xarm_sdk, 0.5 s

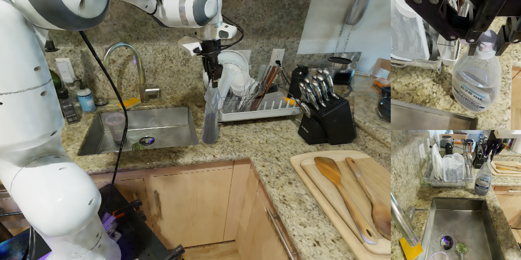R 603 116 422, 12 -4 -99, -40 -92 -1, 31. Camera 9 -397 739, 57 59 -57, 72 -70 0
arm.set_servo_cartesian([603.3, 116.5, 422.3, -179.5, -7.2, -23.8])
arm.set_gripper_position(292)

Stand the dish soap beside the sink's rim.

arm.set_servo_cartesian([604.2, 116.2, 422.8, -179.8, -7.4, -23.7])
arm.set_gripper_position(0)
